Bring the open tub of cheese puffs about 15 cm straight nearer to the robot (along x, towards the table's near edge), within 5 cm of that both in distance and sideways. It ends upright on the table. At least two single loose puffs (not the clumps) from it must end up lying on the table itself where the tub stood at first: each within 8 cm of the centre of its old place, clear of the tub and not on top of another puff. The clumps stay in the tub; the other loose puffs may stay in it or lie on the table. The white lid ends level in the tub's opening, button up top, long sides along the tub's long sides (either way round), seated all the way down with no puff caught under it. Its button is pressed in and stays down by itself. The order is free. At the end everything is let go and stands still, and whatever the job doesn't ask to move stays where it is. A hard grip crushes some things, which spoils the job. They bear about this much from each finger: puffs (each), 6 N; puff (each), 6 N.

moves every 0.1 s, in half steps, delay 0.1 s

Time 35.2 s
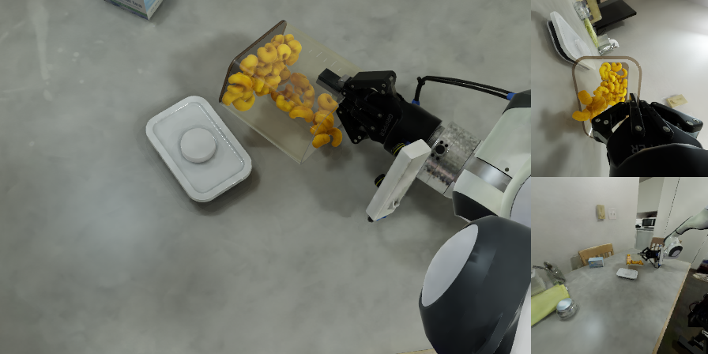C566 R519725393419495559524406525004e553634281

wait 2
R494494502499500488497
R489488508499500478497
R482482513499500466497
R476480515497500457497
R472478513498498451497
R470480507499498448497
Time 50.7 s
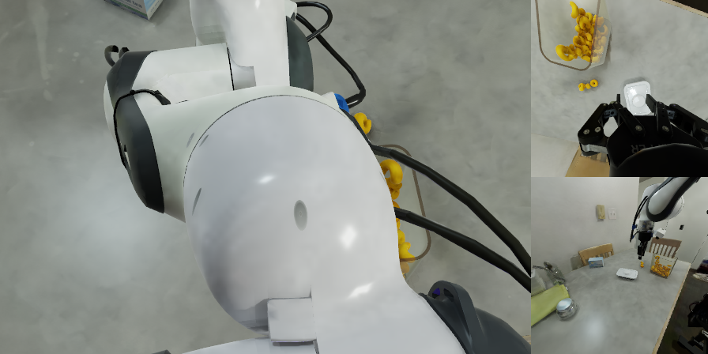C566 R492719364501600503409502459065e505593261

R403584584494466502500
R425562570495472504500
R458532544497482502500
R481508524497488502500
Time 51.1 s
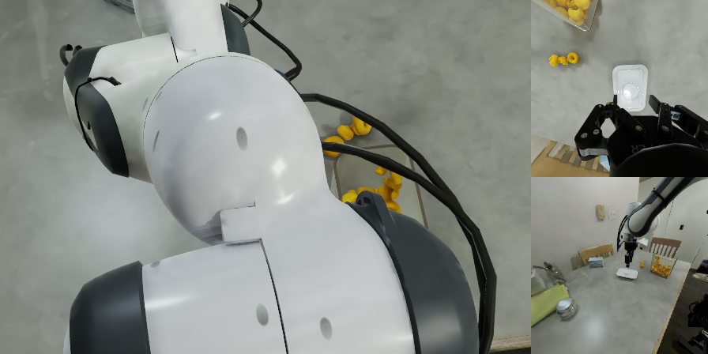C566 R477732376501600502415502447073e501605275

R494494509497492502500
R497488500496494501500
R498488494494494502500
R498490491494494502500
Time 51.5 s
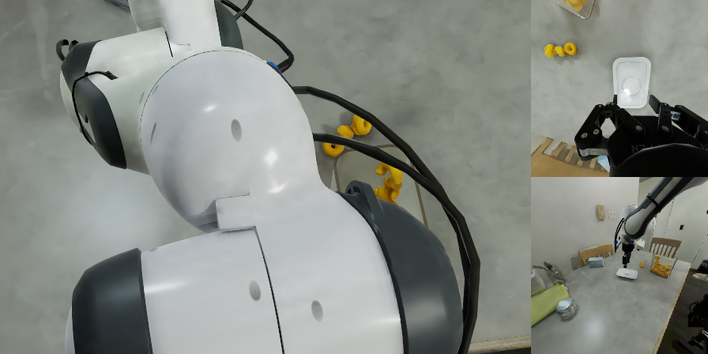C566 R475734379501600502416502445073e500608278

R498492491494494502500
R498494494
R499496496
hold
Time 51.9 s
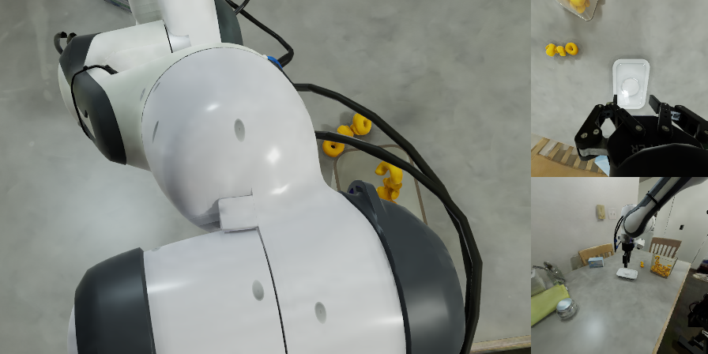C566 R475733378501600500418501443073e500608278

hold
hold
R496500498
R496500498
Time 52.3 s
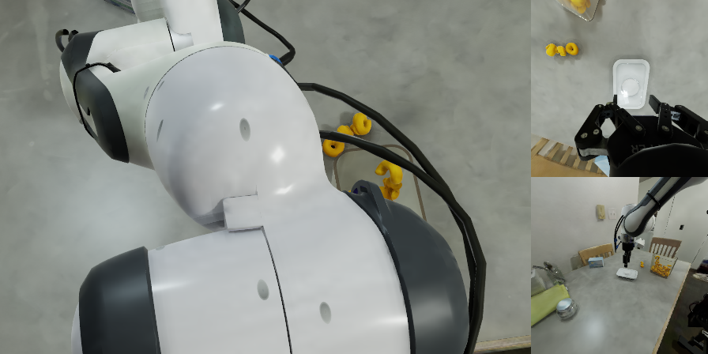C566 R476732378500600500418500442073e501608278

hold
hold
hold
hold
